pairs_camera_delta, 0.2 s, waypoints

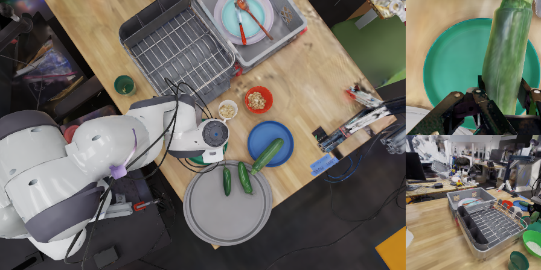R 7 1 1067, -7 2 100, 61 -79 6, 41. Camera 1140, 0 -7 -100

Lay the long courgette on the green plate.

position x=+5 y=-7 z=+39 rotation rx=+1.0 ry=-0.2 rz=-1.7 grip=-41
